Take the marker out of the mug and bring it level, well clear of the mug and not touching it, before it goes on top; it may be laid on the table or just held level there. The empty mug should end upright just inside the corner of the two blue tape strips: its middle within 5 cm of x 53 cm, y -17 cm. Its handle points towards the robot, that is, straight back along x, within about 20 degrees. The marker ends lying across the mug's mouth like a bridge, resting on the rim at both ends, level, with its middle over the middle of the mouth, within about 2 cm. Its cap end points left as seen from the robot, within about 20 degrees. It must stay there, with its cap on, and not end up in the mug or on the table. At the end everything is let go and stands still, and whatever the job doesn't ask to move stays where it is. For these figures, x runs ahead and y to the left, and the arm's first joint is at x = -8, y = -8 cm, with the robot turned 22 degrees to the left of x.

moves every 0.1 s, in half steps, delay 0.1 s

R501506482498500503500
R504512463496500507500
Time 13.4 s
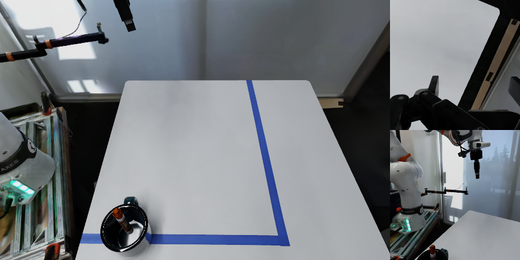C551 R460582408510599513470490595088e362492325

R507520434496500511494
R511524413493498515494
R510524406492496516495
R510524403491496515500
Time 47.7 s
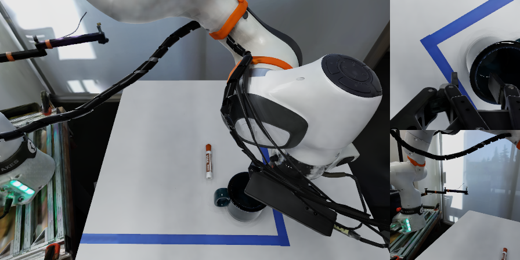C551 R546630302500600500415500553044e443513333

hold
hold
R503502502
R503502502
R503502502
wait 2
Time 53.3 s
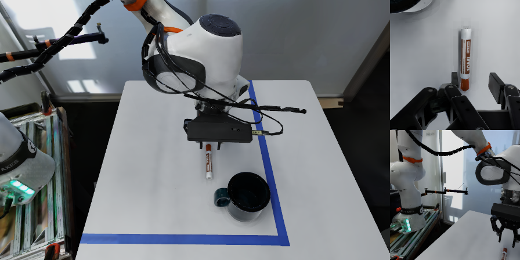C551 R514638344500600501400500505044e424499340

R505610503
R507590500
R508574498497498501500
R513558498
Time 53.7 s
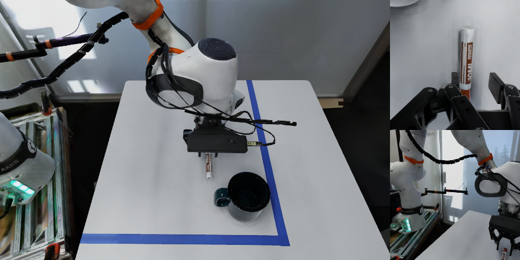C551 R513651344500600500400500503044e430503341

R516544500
R516536500
R516530500
R516526500
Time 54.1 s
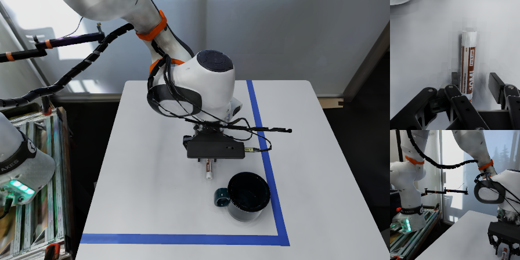C551 R513656344500600500400500503044e434505342

R515520502
R513518501
R513514501
R513514501
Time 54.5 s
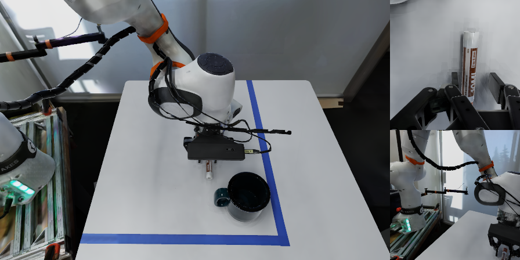C551 R513657344500600500400500503044e435506342

R513514501500498500460
R513514501500498500460
R512514500500500500460
R507510500500500500469
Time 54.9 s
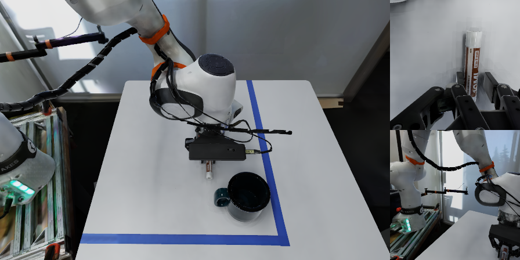C551 R514658345500600500400500503022e436507342

R504506500500500500478
R500498500500500500483
R497498501500500500483
R496498500499500502483
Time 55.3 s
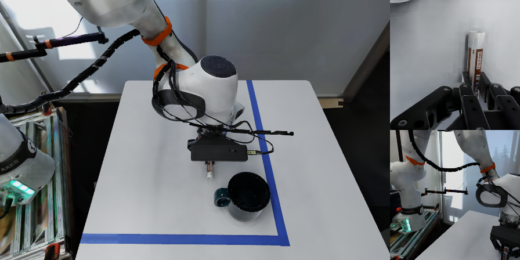C551 R515658345500600500400500503017e436507342

R496494500
R496488500
R497460498
R497434498
R496394491
R493362484
R493342473
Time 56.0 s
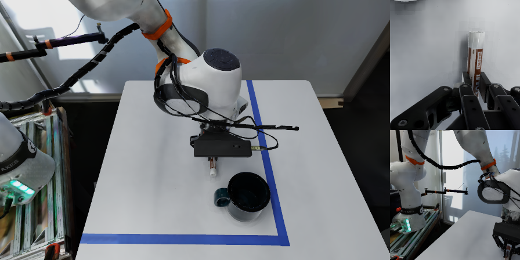C551 R518650345501600501400501502017e432504340

R492334463
R485378467
R478424475495502504490
R474466482494502506490
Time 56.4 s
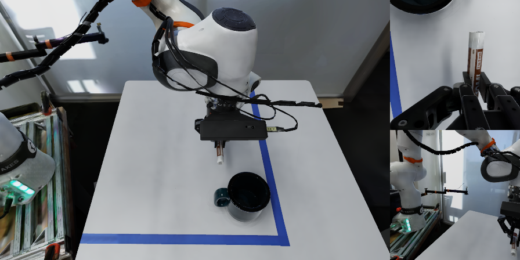C551 R520631342502600503400502502017e423498337

R472490485494502506490
R472496488494502506490
R473496486494502506490
R477494488495502504490
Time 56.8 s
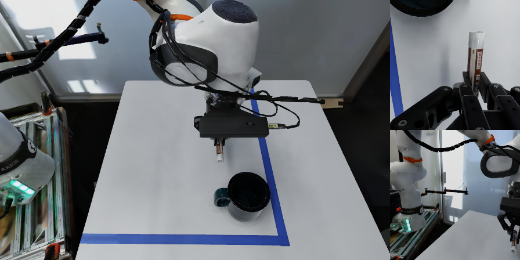C551 R519631342501600502400501502017e421497337

R484490492
R488488497
R492490502
R496494502
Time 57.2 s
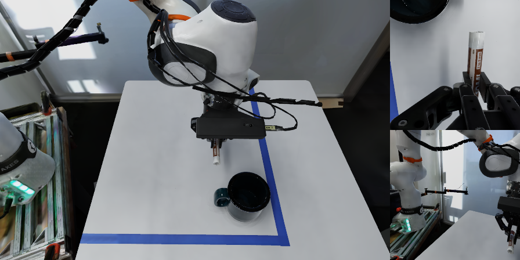C551 R517630340500600500400500503017e420497336

R498498503
hold
R502502501
R503502502
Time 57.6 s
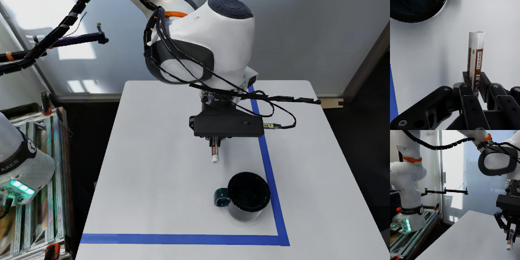C551 R516629341500600500400500503017e419496336

R504502500
R504502500
R504502500
R504502500
R504502500
R504502500
R519498476
R533494452
R550490429
R558492416499496502490
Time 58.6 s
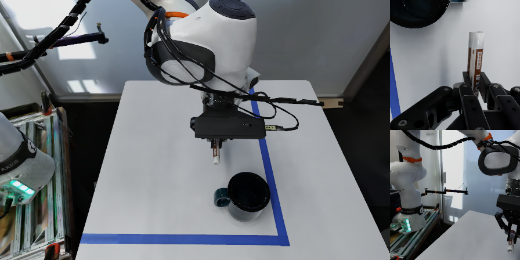C551 R519628336501600500400501504017e420496335

R561496415501494503490
R562504416501492503490
R565512420501492503490
R563516426503492502490
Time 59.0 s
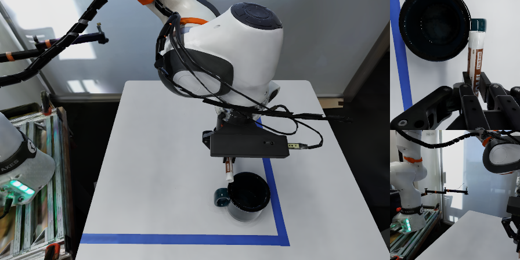C551 R526626323501600498400501504017e424499333

R549516450503494502490
R543520460505494503490
R537522469506494501490
R535522472506494501490
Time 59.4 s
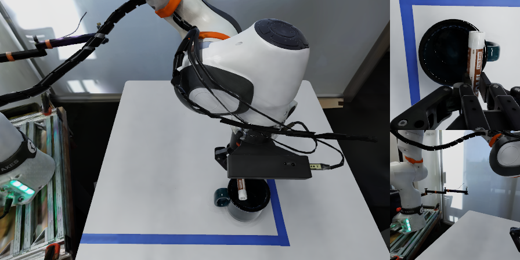C551 R531628315500600497400500503017e429502332

R532520477506496501490
R528524484506496501490
R524524491509496501490
R519526495509496501490
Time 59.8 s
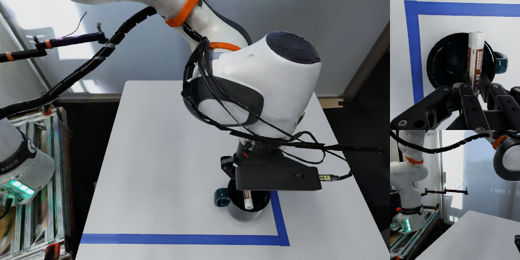C551 R533630311500600496400500502017e433504331

R518522497509496501490
R516522500507496500490
R517522503508496498490
R516522505508496498490
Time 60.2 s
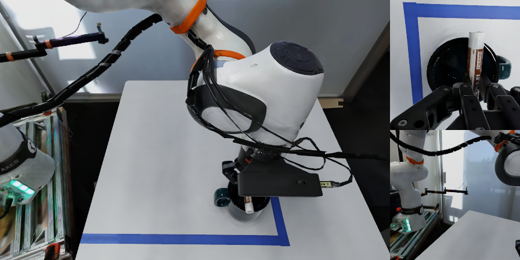C551 R533633310498600497400499502017e434505331

R517520506508496498490
R519516504507496497490
R520512505508496495490
R520510505508496495490
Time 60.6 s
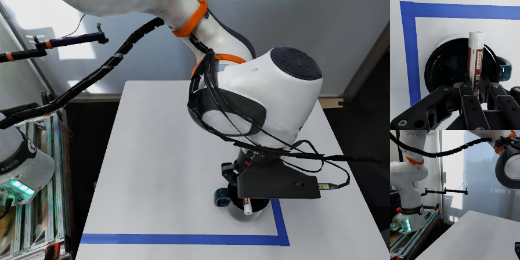C551 R533634310498600497400498502017e435506331

R520508505508498495490
R520508505508498495490
R517508503507498497490
R512508500
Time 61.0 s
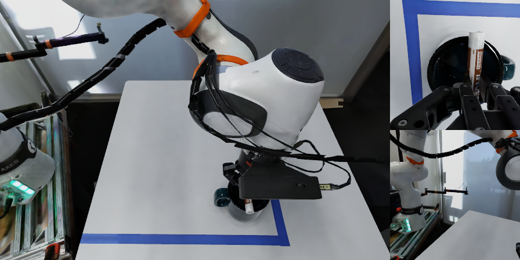C551 R535635311499600499400499501017e436506330

R507504500
R504502500
hold
hold
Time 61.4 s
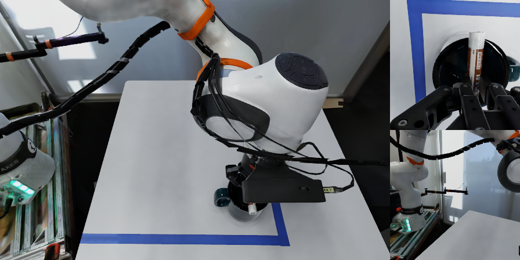C551 R536635311499600500400499501017e437507329

R496502502
R496502502
R496502502
R496502502
R497502501
R497502501
R497502501
R497502501500500500527
R497502501500500500527
R497502501500500500527
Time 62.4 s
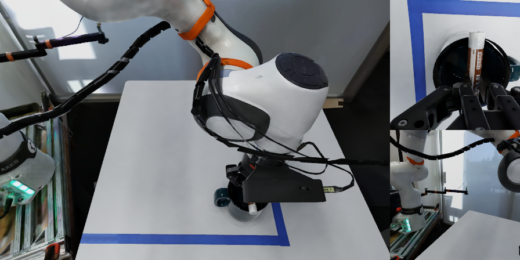C551 R536635311499600500400499501025e437507329

R497500501500500500519
R501488498499500497509
R501480498
R498450499
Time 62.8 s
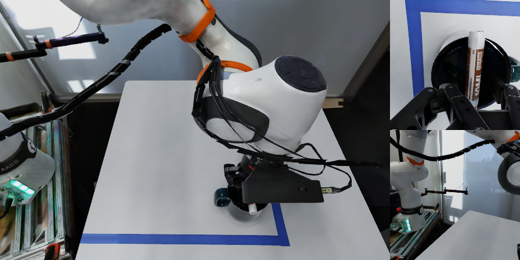C551 R536636311499600500400499500044e437507330

R498418499
R496374500
R489340498
R486368496
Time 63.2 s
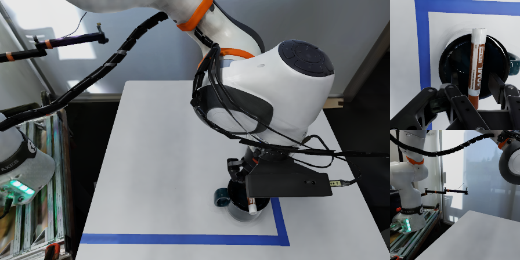C551 R538625312502600501400502500044e433504329

R482410491
R479456488496502507500
R480486486495502509500
R483496485493502508500
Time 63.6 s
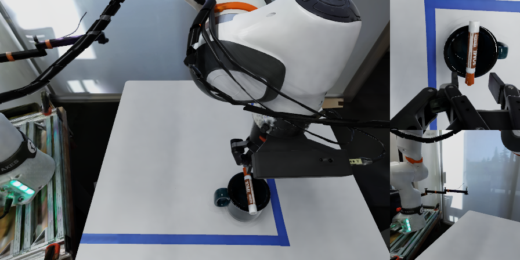C551 R538615313503600503400503500044e428501329

R485494486493500508500
R490494489494502506500
R494492494
R499490497
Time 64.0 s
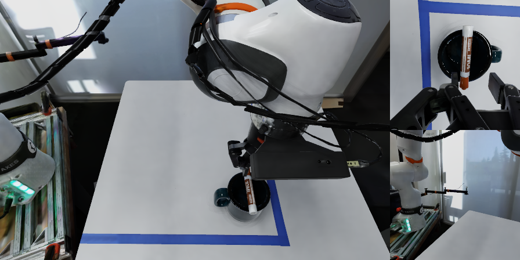C551 R535615311499600500400499500044e428501329

R501492498
R502494501
hold
hold
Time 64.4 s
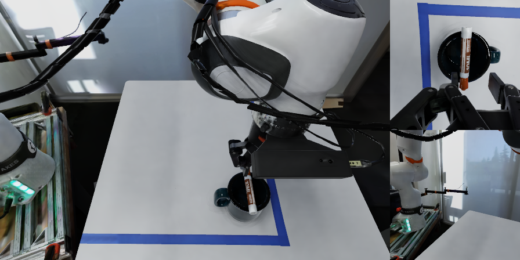C551 R536614311499600500400499501044e428501329

hold
hold
hold
hold
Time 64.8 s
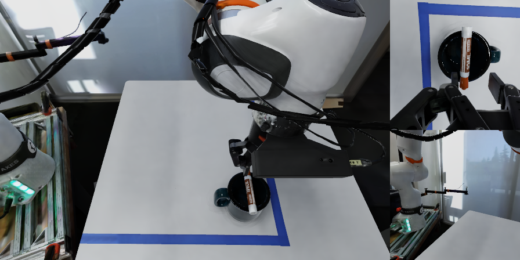C551 R536614311499600500400499501044e428501329

hold
hold
hold
hold
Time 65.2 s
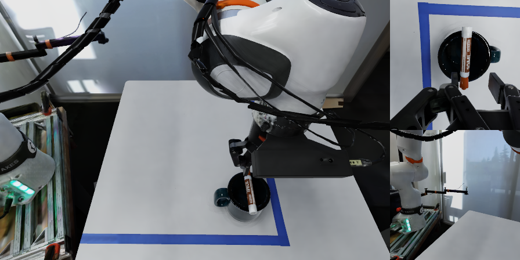C551 R536614311499600500400499501044e428501329

hold
hold
hold
hold
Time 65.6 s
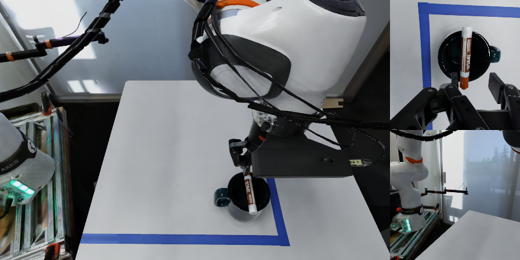C551 R536614311499600500400499501044e428501329

done
